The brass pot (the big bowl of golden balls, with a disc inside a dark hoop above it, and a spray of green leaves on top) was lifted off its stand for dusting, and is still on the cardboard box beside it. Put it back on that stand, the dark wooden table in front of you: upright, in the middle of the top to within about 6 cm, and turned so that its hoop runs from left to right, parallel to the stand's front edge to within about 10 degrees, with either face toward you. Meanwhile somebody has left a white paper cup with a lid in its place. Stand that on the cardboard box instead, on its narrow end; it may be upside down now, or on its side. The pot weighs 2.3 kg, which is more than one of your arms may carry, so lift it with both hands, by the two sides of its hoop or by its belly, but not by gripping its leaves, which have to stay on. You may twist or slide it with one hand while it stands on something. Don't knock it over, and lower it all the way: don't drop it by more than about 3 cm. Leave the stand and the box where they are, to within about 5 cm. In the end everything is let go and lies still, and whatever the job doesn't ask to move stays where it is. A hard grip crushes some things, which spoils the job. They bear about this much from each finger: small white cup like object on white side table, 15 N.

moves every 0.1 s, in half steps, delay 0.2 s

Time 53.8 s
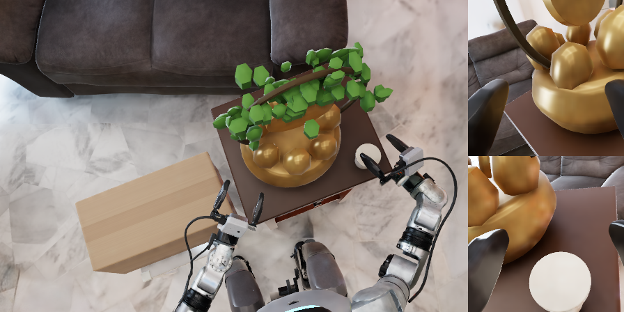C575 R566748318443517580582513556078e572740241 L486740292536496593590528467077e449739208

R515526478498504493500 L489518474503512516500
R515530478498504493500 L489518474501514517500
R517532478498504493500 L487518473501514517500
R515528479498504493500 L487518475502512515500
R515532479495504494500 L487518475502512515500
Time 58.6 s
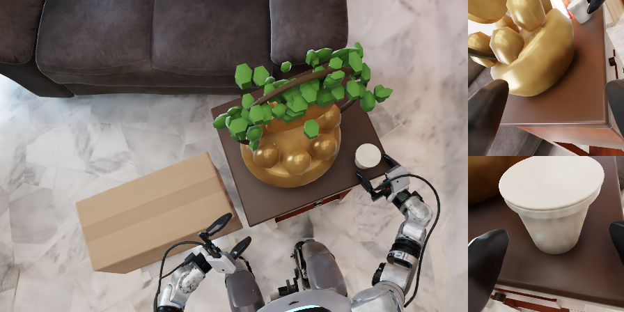C575 R567771313452530582587502550078e568743238 L483752271571512569548563439077e441729200

R486508517
R486506517
R487506515
R487504515
R488504513
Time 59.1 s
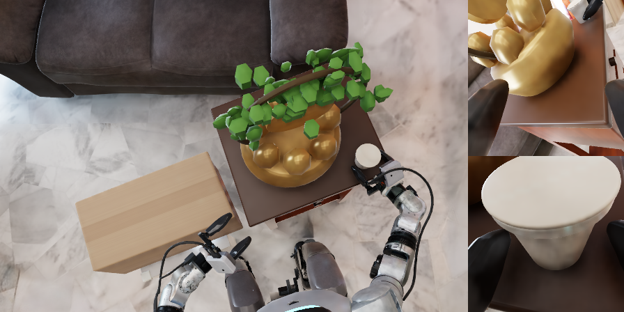C575 R565774317452530582587502550074e567742242 L483752271571512569548563439077e441729200

R491502510500498500495
R494500506500498500495
R494498505500498500494
R492496504501498498494
R492496504501498498494
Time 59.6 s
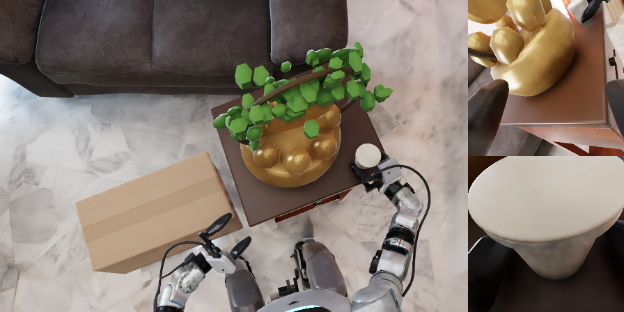C575 R564775319452531582587502550069e567741245 L483752271571512569548563439077e441729200

R492496504501498498494
R494502500499498502494
R496500501500498500494
R496500501500498500494
R499498502500500500494
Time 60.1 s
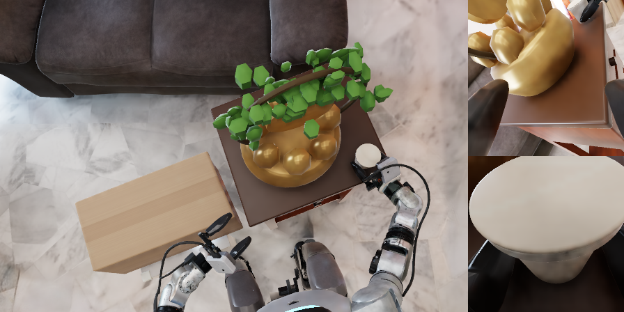C575 R563774319452531582586502550059e567741245 L483752271571512569548563439077e441729200

R500498500500500500494
R502498501500500500494
R500500500500500500494
R501502498500500500494
R500500500500500500494
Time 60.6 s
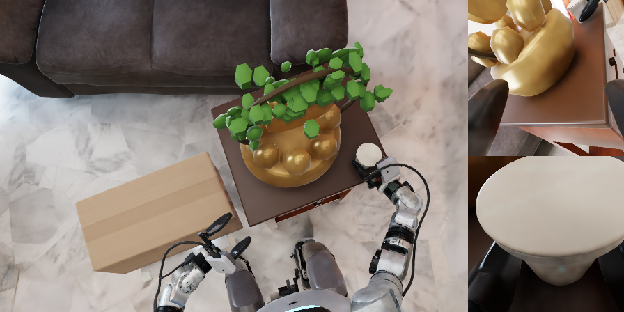C575 R563774319452531582586501551049e567741245 L483752271571512569548563439077e441729200

R500500500500500500494
R500500500500500500494
R500500500500500500495
R500500500500500500495
R500500500500500500507
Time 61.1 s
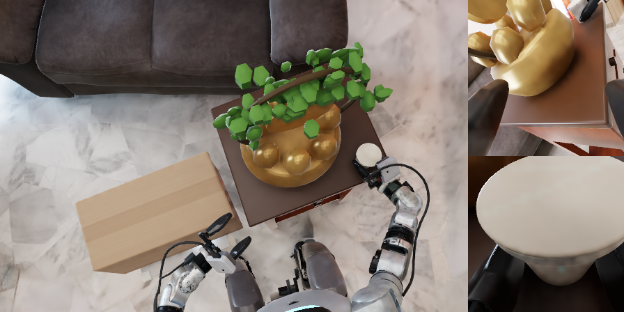C575 R563774319452531582586501551045e567741245 L482752271571512569548563439077e441729200

hold
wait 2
R499478496503494497500
R499454491507486492500
R488446477514474488500
R480452464519468485500
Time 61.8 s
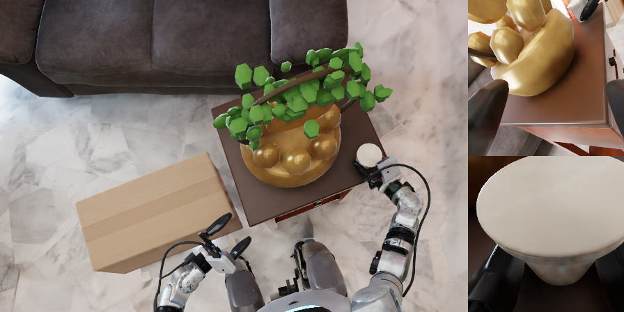C575 R563773319451532581585500552045e567741244 L482752271571512569548563439077e441729200

R472464447522464484500
R467466439524462482500
R456470438524462482500
R451476436522464484500
R444480438522464484500
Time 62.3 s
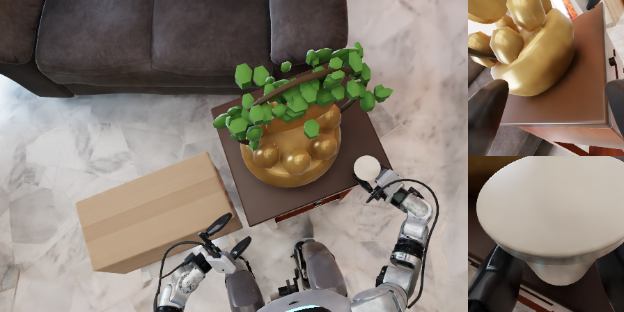C575 R559766308436531570569483571045e570743235 L482752271571512569548563439077e441729200

R441482440522466484500
R436486444520466483500
R433492447518466483500
R428492455519466481500
R428496456517466480500
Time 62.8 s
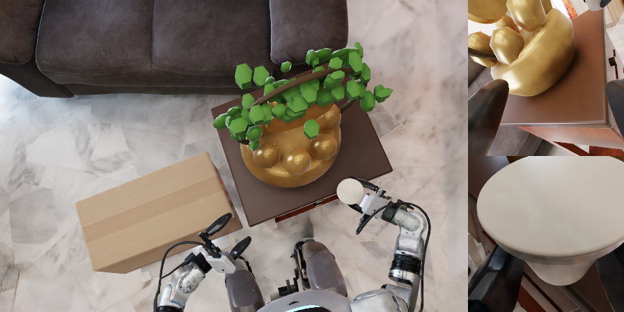C575 R546763294423531556545464582045e570744226 L482752271571512569548563439077e441729200

R424496462517466480500
R422498467516468482500
R420498473514468481500
R419496479514468481500
R417496484514470481500
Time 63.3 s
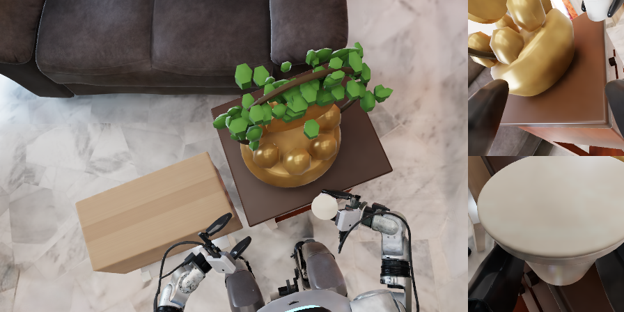C575 R530763286415537538516449585045e567745224 L482752271571512569548563439077e441729200

R419498485514470481500
R418500489512470481500
R417500491512470481500
R418500495512472481500
R421500496510472480500
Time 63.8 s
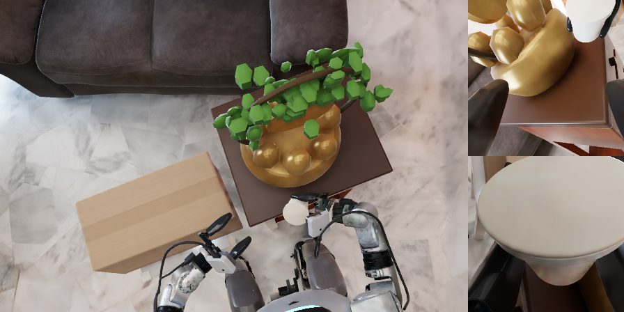C575 R512761284414546523488439578045e563747230 L482752271571512569548563439077e441729200

R447500496506482487500
R455504496504484489500
R456502499503486490500e488492532
R456498501505486491500e487490536
R462500501504490493500
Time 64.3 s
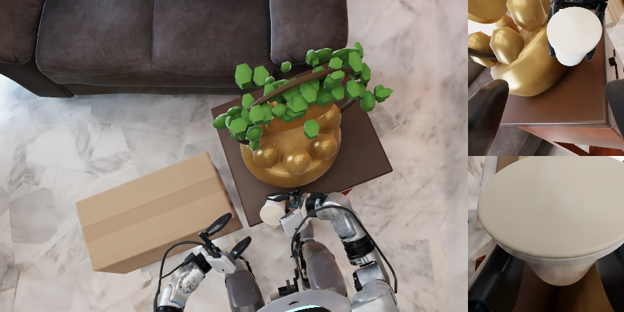C575 R499761284417555512467436570045e558747239 L482752271571512569548563439077e441729200

R468500501502492494500
R472498502503492497500
R477498501501494496500
R483498501
R483496501501496498500
